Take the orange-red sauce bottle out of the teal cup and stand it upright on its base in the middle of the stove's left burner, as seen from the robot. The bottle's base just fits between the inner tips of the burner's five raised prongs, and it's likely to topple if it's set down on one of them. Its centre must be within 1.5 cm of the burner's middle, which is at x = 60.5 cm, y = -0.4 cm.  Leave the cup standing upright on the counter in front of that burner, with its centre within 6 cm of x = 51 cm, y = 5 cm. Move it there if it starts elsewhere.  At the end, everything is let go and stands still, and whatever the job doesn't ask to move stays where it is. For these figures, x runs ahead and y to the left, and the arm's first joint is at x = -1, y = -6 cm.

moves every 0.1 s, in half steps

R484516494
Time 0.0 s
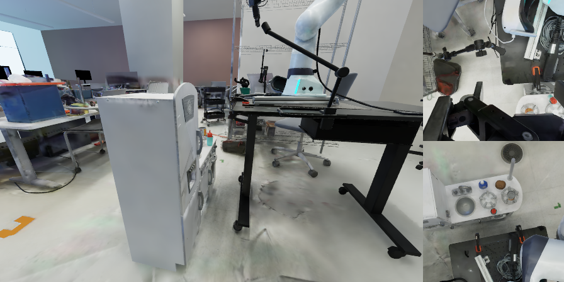C520 R576423568527596509471517406088e654363492

R469534487
R450554480498500501500
R436566473496500502500
R431572470
R428574469497502503500
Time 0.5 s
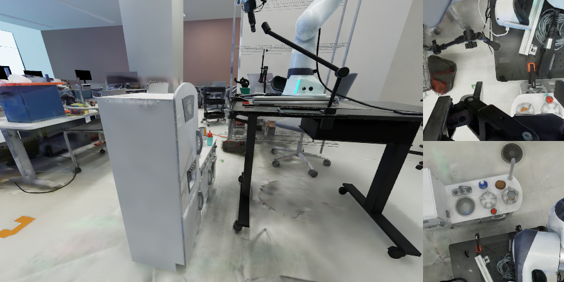C520 R568432564527596508473516405088e650362495

R427572470497502503500
R428572469495502504500
R444554476
R444556476
R442558475497504503500
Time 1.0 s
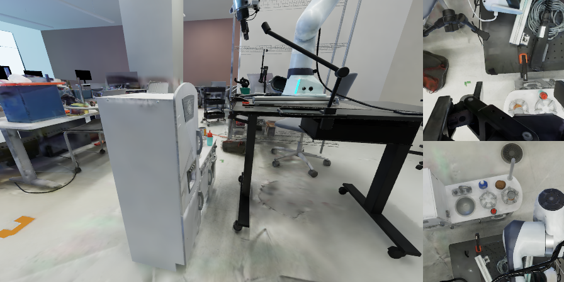C520 R557444560527596506474513405088e643359499

R434564471497504503500
R446554475
R444556476497502503500
R440560475
R434564471495504504500
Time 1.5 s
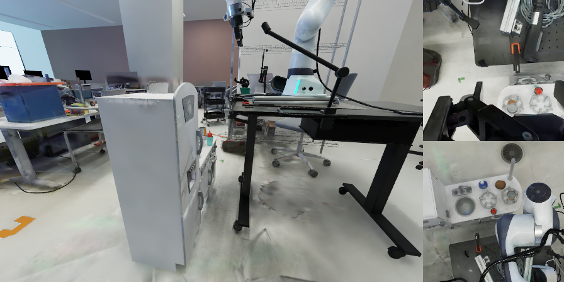C520 R547455556525597505474512404088e634357502

R446554475
R443556474
R440560475496502502500
R432564472
R442552477
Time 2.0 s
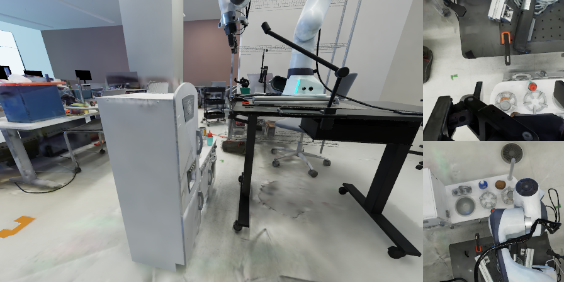C520 R538466551525597503474510404088e624357505

R441556477496504502500
R437558479495504504500
R430564478495504504500
R442552481
R441556479
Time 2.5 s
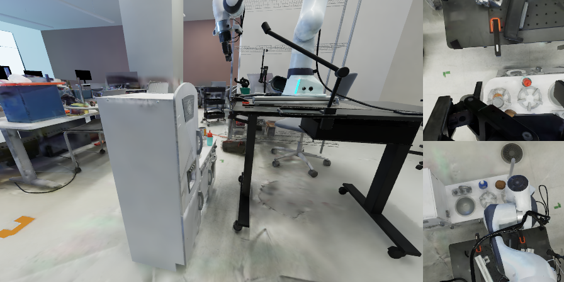C520 R529477547523597501474507404088e613358508

R439562478496504502500
R433568476494504502500
R444558480
R442562481496502502500
R440566482496502502500
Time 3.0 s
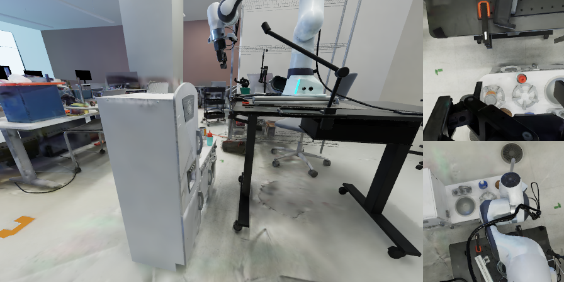C520 R521489544523597499475505403088e602360511

R436574477494502502500
R447560481494504502500
R447566481494504502500
R447570481494504502500
R443578478495502504500
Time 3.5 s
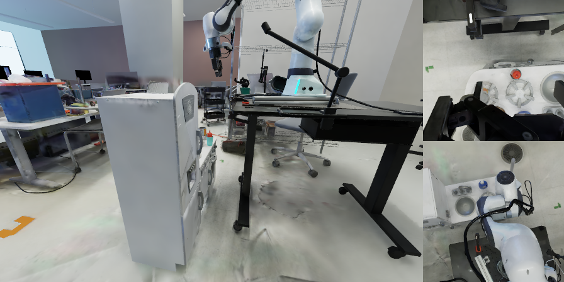C520 R513501540521598497475502403088e590365514

R451566482
R454570483
R452574483
R448582481
R456568484
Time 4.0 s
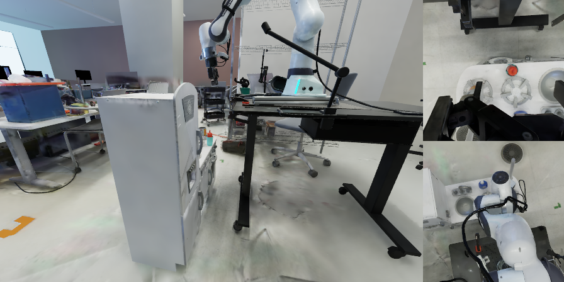C520 R507515537521598496476501403088e579371516

R458576483
R459580485
R456588484
R461574486
R463578485
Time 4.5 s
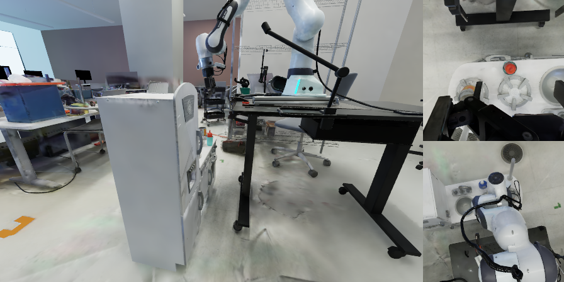C520 R503529535521598496476501403088e569380518

R464582487
R463590485
R469576487
R473582487
R474586489
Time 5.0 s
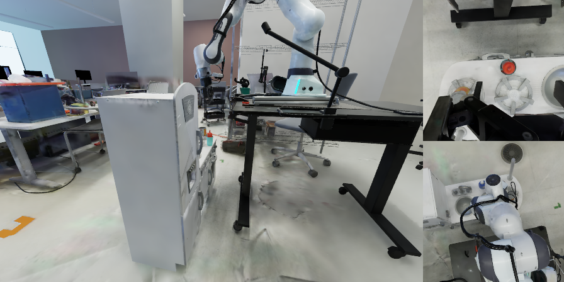C520 R500542533521598496476501403088e561388519

R474594489
R477578492
R482584493
R484586492
R484594492
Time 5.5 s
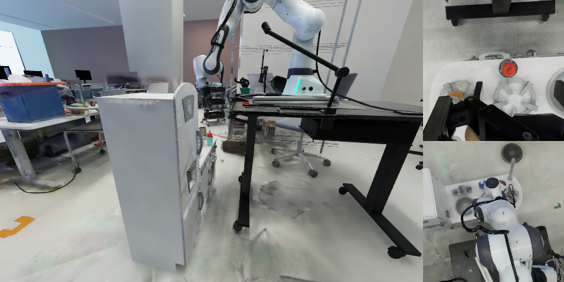C520 R499556532521598496476501403088e554399520

R484580494
R487576495
R488568497
R488560497
R488552497
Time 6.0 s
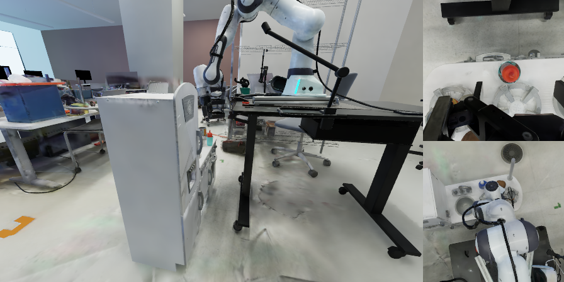C520 R499571531521598495476500403088e549410521

R488544498
R488534498
R488528498
R490524498
R490524498
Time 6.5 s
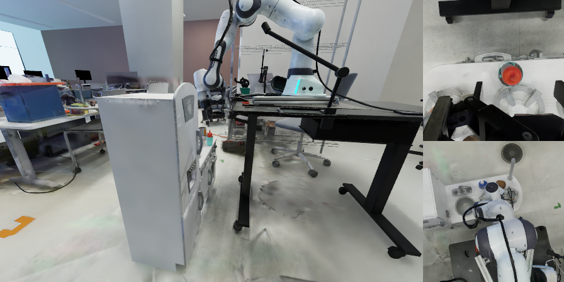C520 R499576531521598495476500403088e548415521

R492524497
R492526497
R492520497
R490514498
R490508498
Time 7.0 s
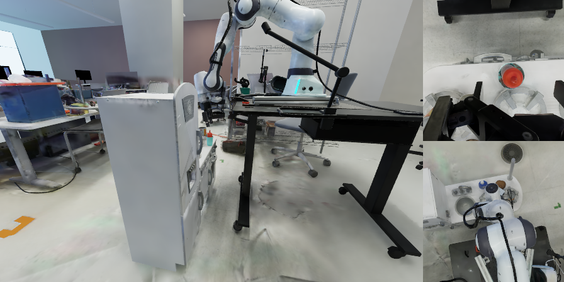C520 R499579531521598495476500403088e547417521

R490506498
R490504498
R490504498
R493504499
R495504498
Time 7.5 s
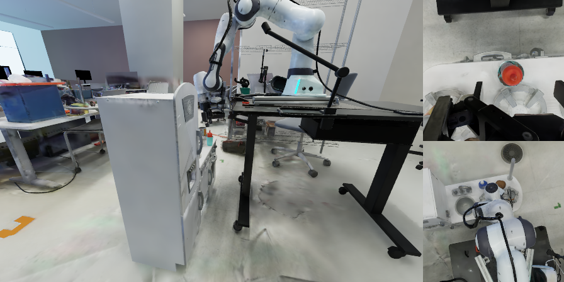C520 R498579531520598495475501403088e547418521

hold
hold
hold
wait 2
R506514500500500500492
R510532498500500500492
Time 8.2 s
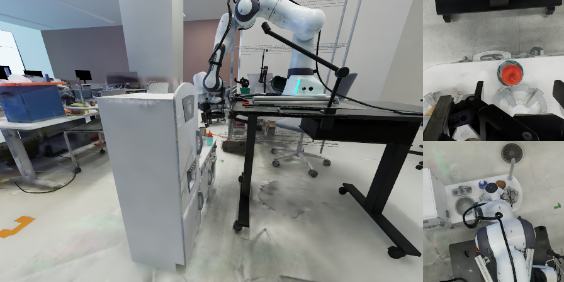C520 R498580531520598495474501403086e547418521

R510554498500500500490
R508570499
R503574501500500500493
R498570501
R494560502
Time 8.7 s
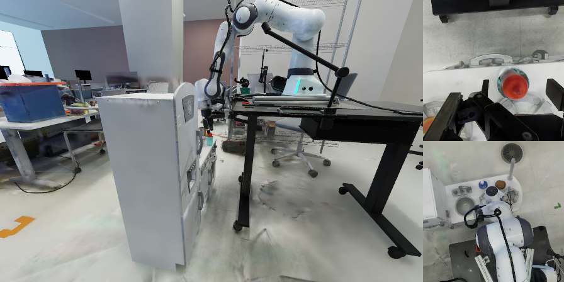C520 R500591530521598495474500403073e545427521

R493540503
R493532503
R493526503
R494524502
R497522503
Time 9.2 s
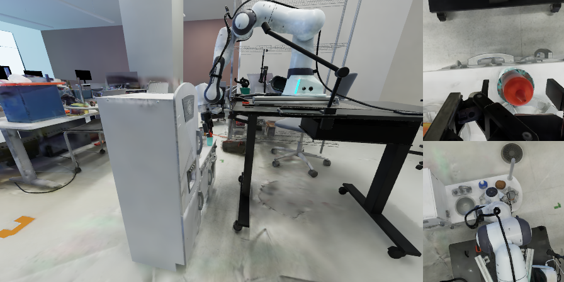C520 R500597530520598495474500403073e544434521

R497522503
R497522503
R497522503
R499518503
R499512503
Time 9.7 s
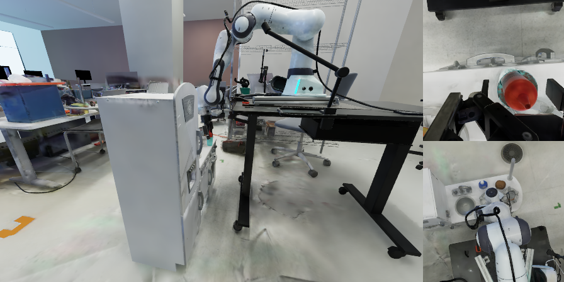C520 R500600530520598495474500403073e544437521

R499506503
R497502503
hold
hold
hold
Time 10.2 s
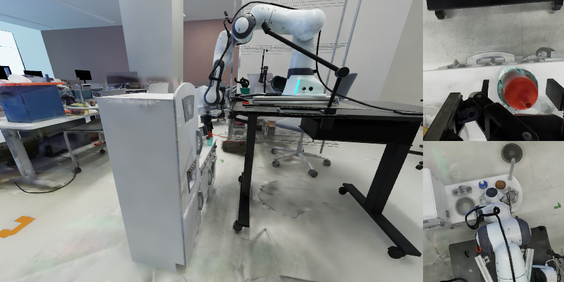C520 R499601530520598495474500403073e544437521

hold
hold
R503500501499500498460
R501500502499500498460
R501500502500500500460
R503500501499500498460
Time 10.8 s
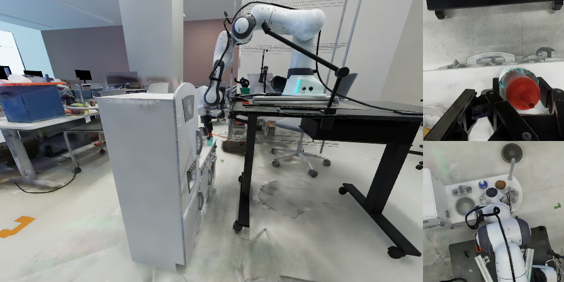C520 R499601530520598495474500403049e544438521

R503500501499500498460
R503500501499500498460
R503500501499500498460
hold
hold
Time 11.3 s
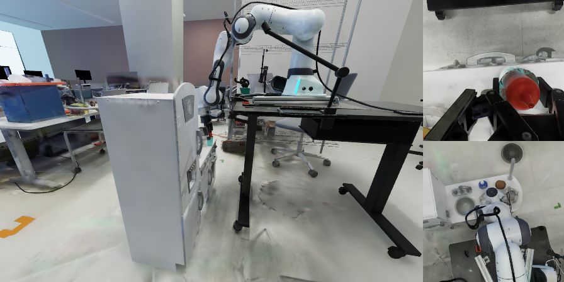C520 R499601530520598495474500403049e544438521

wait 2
R501488497
R501476497
R501466497
R501456497
R497452482
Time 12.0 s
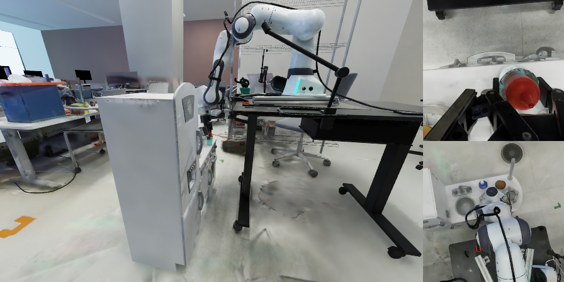C520 R498600531520598495474500403049e544437521

R494450466
R490456441
R485464424
R482472412
R483476414
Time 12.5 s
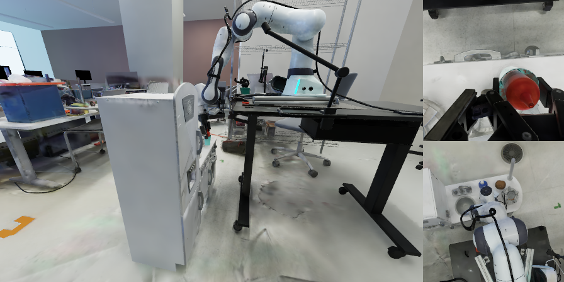C520 R495597521520598494475499403049e544435517

R485478435
R485486450
R486490462
R488494472
R491502480
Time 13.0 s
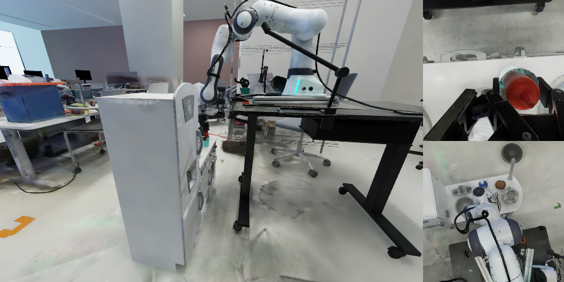C520 R493596513521598495475500403049e543435512

R495510483
R496510486
R497514488
R496516491
R494512492
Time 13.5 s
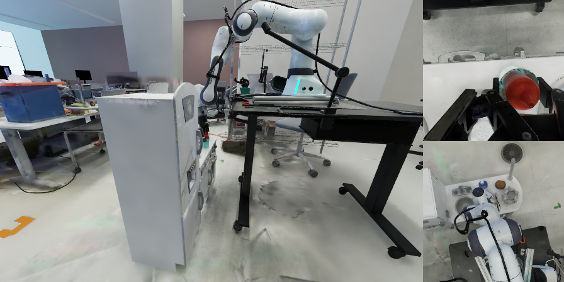C520 R493598512521598495475500403049e543437512

R494514492
R494516492
R494512492
R494508492
R494504492
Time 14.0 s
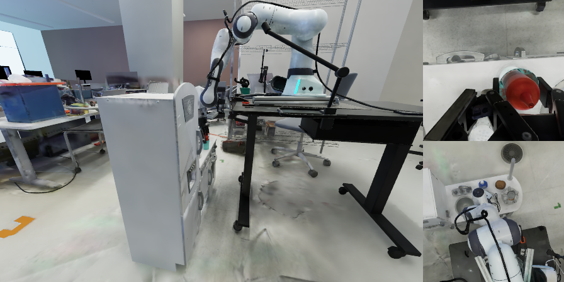C520 R493601512521598495475500403049e543440512

R494500492
R494498492
R497498493
R498498496
hold
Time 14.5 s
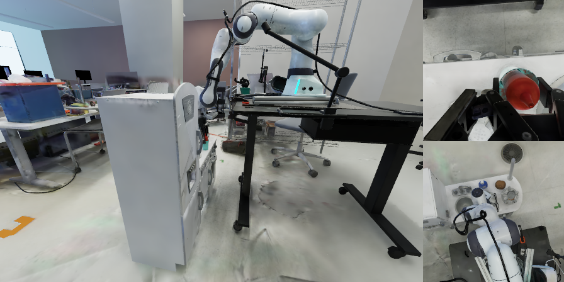C520 R492601510521598495474500403049e543440511

hold
R502500504
R502500504
R502500504
R502500504
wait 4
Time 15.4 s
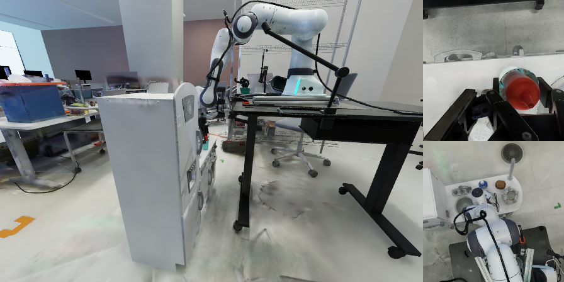C520 R492601511521598495474500403049e543440511

R502498499500500500515
R502498499500500500515
R502498499500500500515
R502498499500500500508
hold
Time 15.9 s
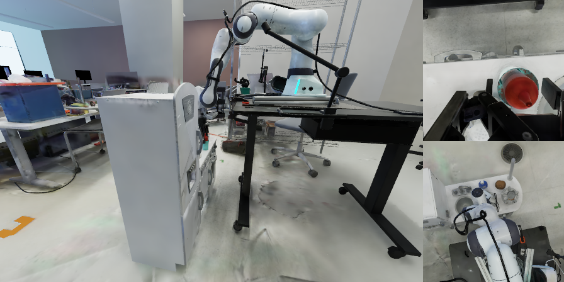C520 R492601511521598495474500403064e543439511

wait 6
R500484500
R500470500
R499458498
R499450498
R502458499
R504470498
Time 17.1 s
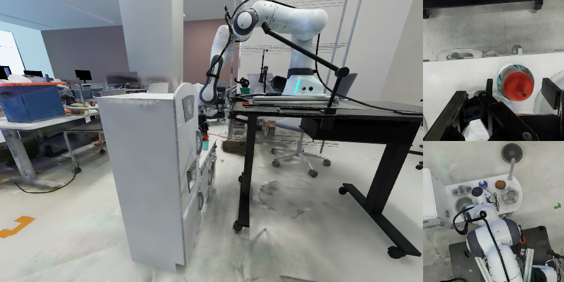C520 R491597511520598495474500403064e543436511

R506480498
R506488498
R506490498
R504490498
R502490499
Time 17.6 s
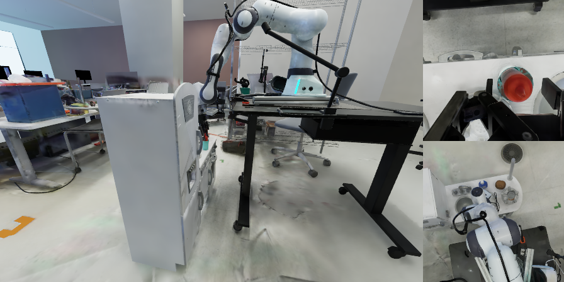C520 R492595511521598495474500403064e543434511

R499492498
R499496498
hold
hold
hold
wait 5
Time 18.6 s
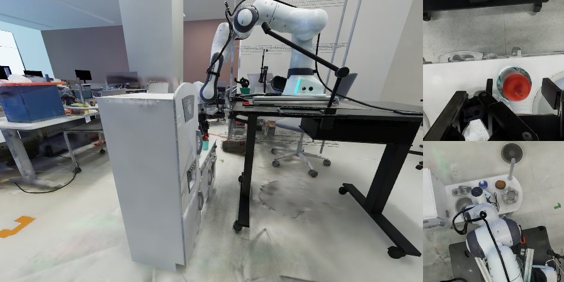C520 R492594511521598495474500403064e543433511

R498502501500500500460
R498502501500500500460
R498502501500500500460
R498502501500500500460
R498502501500500500461
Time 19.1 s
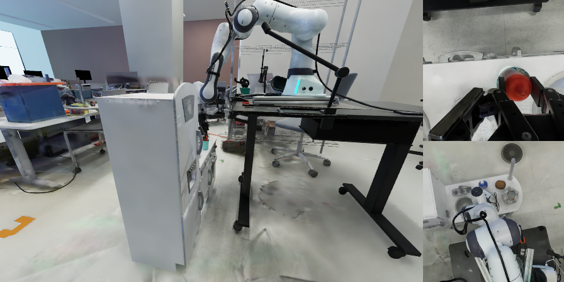C520 R492594511521598495474500403035e543433511

R498502501500500500465
R498502501500500500465
R498502501500500500465
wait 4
R502484499
R506466500
R508446499
R512428497
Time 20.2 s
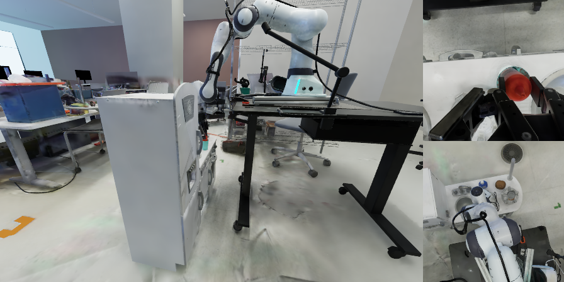C520 R491592511520598495474500403035e543431511

R514414498
R518406497
R521404498
R523404497
R507408512
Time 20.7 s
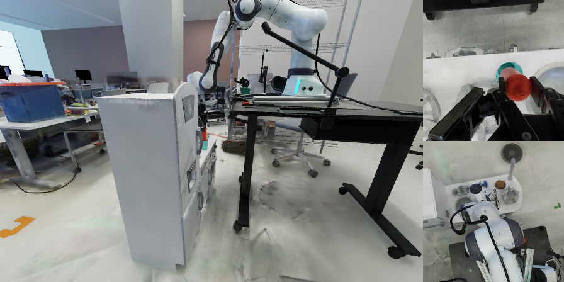C520 R490579511520598495474500403035e544421511

R490412528
R471436549
R457458564
R455478564
R449508565
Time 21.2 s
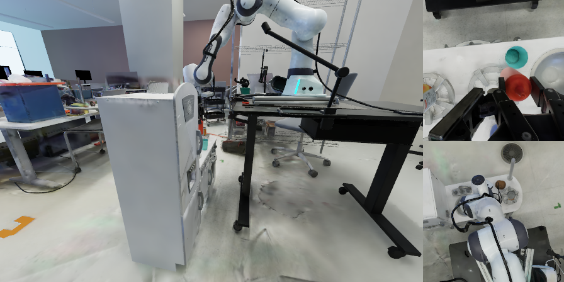C520 R483569519520598495472501404035e546416514

R446534562
R449550554498494501490
R456564545498494501490
R466568534498494501490
R472564527500494500490
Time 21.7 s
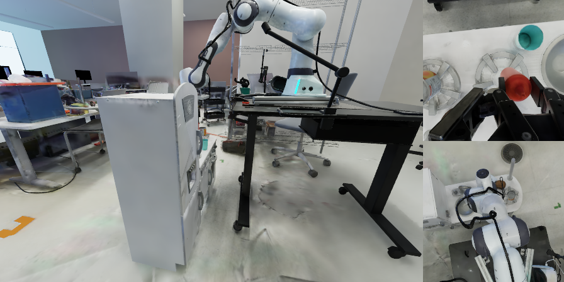C520 R477576526520598494471500404035e544426518

R476556521500494500490
R478546520500494500490
R482532519500494500490
R485526517500494500490
R487524516500494500490
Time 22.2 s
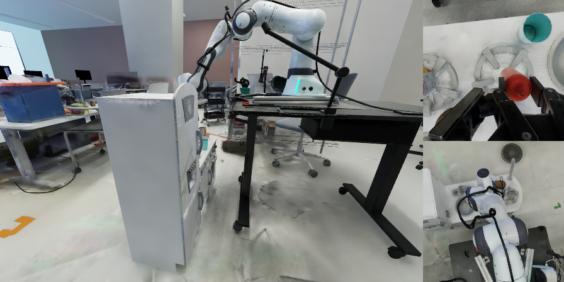C520 R474582528520598494471500404035e544434518

R490524517500492500490
R492526516500492500490
R493526518500494500490
R494522516500494500490
R495516515500494500490
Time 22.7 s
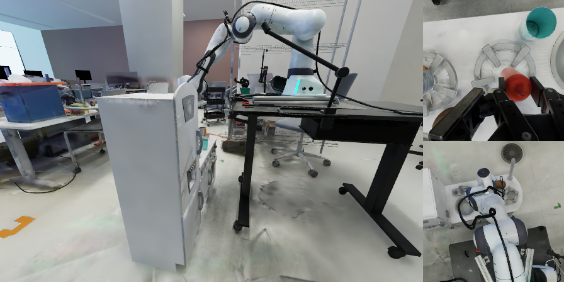C520 R473585528520598494472500404035e544438518

R497510512500494500490
R498506512500494500490
R498506512500494500490
R500506511500494500490
R500506511
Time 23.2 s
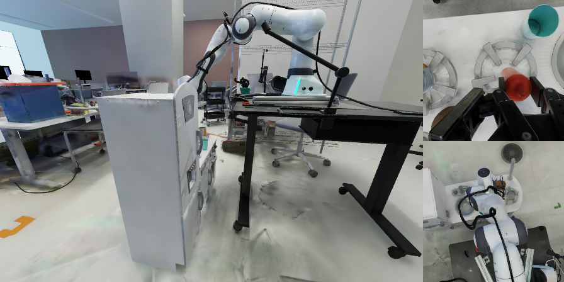C520 R472586529520598494473500404035e544439518

R501504508
R500502506
hold
hold
hold
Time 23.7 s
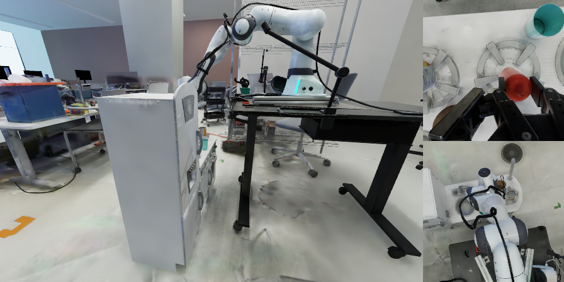C520 R473586530520598495474500403035e544440519

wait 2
R500506496
R500510494
R498512494
R498518494
R498520494
R498516494
R498516494
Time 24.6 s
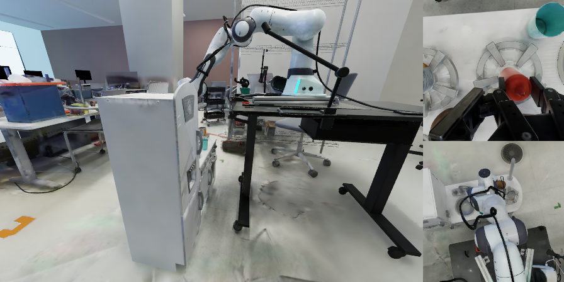C520 R473589530521598495474500403035e544442519

R498514494
R500514494
R500516494
R500512494
R498508494
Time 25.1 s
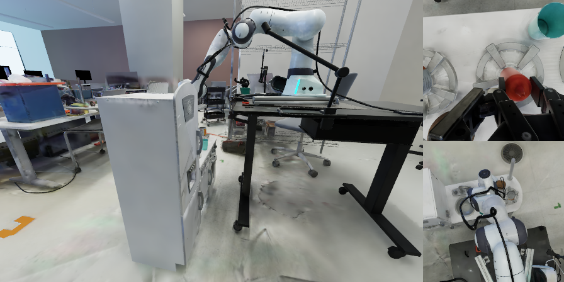C520 R474591530521598495474500403035e544444519

R496504495
R494502496
R494502496
R496502495
R498502496
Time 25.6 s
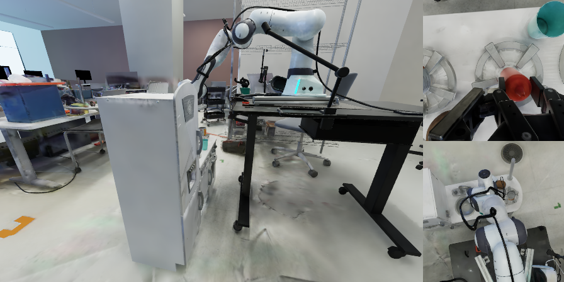C520 R473591530521598495474500403035e544445519

hold
hold
hold
hold
R498500501500500500531
R498500501500500500531
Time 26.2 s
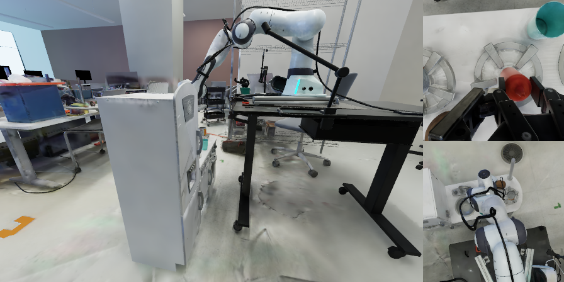C520 R473591529521598495474500403035e544445518

R498502501500500500531
R500502500500500500523
R500502500500500500512
hold
hold
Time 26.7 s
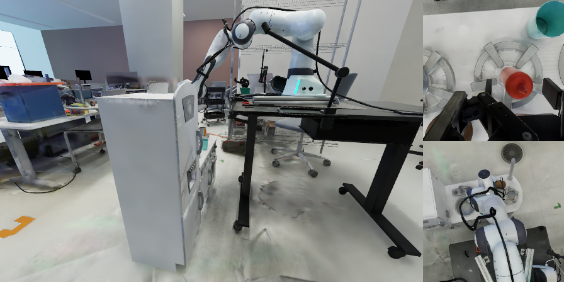C520 R473592529521598495474500403066e544445518

hold
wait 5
R502480499500500500505
R502458499500500500505
R504424498500500500511
R508392499500502500507
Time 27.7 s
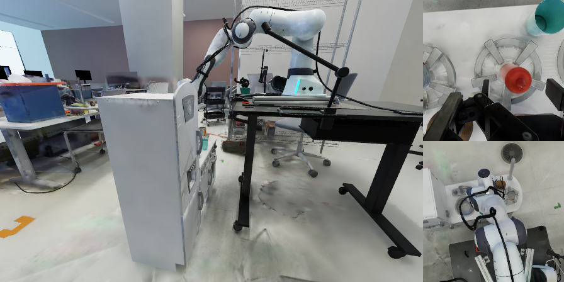C520 R471589530520598495475500403075e544442519

R517370495499502498512
R526360494499502498507
R534378492498502496508
R540400492
R543434493500502494500
